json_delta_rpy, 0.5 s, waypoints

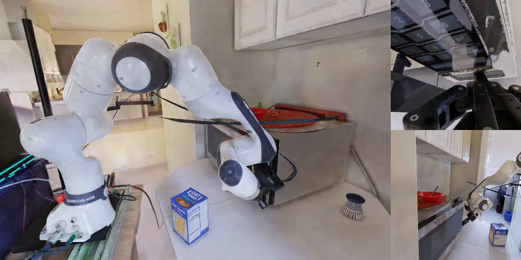R 634 21 49, 55 51 -66, 25 -85 -45, 0. Camera 287 -615 537, 14 95 -27, 99 -15 -4

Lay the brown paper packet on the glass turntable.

{"arm": {"position": {"x": -30.5, "y": -19.0, "z": 70.6}, "rotation": {"roll": -7.7, "pitch": -0.2, "yaw": 10.9}}}
